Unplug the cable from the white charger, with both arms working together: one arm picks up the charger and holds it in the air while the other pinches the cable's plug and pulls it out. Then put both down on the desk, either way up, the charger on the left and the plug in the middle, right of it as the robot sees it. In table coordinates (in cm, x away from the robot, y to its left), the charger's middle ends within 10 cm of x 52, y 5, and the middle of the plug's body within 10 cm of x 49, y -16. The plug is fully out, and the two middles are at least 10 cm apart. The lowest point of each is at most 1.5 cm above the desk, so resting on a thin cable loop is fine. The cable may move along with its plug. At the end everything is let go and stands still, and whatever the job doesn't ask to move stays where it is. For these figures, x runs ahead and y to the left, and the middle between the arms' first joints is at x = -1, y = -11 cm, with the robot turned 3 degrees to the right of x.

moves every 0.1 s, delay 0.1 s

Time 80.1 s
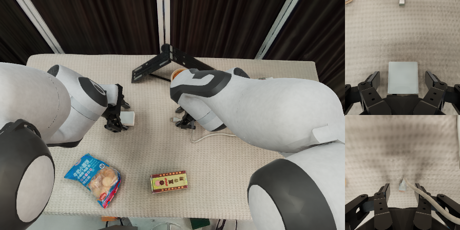C569 R508713330453588500500500400044e550571257 L461713330544590500500500400076e442566258

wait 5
R504491499 L495491499
R509482499 L491482499
R516464499 L485464499
R522447498 L481447498
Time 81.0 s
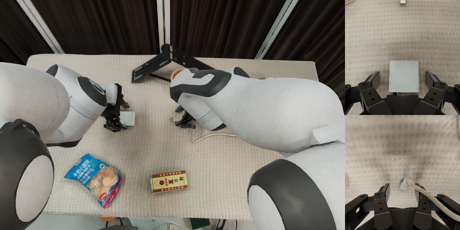C569 R508712331453588500500500400044e550570256 L460712331544590501500501400076e441565257

R524435495 L482433495
R524429491 L484427491
R521438486 L488436487
R518450483498501498500 L491448483497499501500
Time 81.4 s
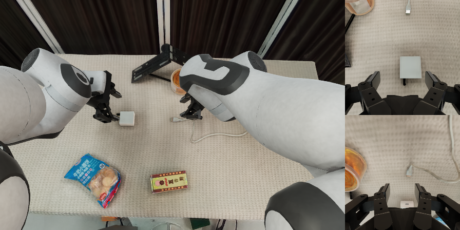C569 R512696335451587501501502400044e552564248 L455696335545589502500503400076e438560249

R514470483498501497500 L495468481497500502500
R512486483497500497500 L496484481496500502500
R511497485497500497500 L497494482496500502500
R511500486496500497500 L497498483495500502500
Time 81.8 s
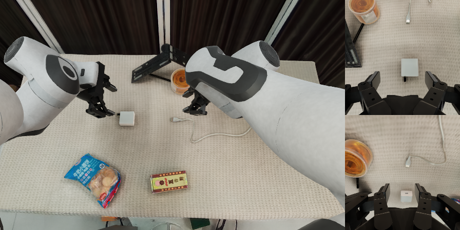C569 R513686334451587502501503400044e554559240 L454686334545589503500504400076e437556241

R510500488497500497500 L497497485496500502500
R510499489497500497500 L497496486496500502500
R509498491498501498500 L498495489497500501500
R506496493 L499494492
